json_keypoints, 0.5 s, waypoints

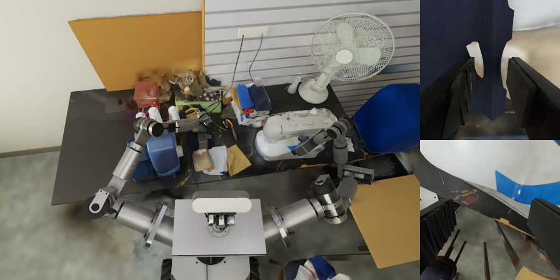R 352 -455 201, 25 3 -97, 58 -81 13, 72. L 454 59 47, 0 0 -100, -99 -13 0, 30. Camera -157 48 1233, 48 -3 -88, -1 -100 2
{"right": {"points": [322.3, -458.7, 316.9, 326.0, -418.1, 195.1, 379.0, -492.1, 206.5]}, "left": {"points": [454.9, 58.8, 166.6, 429.4, 55.5, 46.7, 479.4, 61.8, 46.5]}}

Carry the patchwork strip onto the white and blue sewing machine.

{"right": {"points": [322.4, -458.7, 316.9, 326.0, -418.2, 195.0, 379.0, -492.2, 206.5]}, "left": {"points": [452.6, 56.9, 157.5, 427.1, 53.3, 37.6, 477.3, 60.1, 37.4]}}
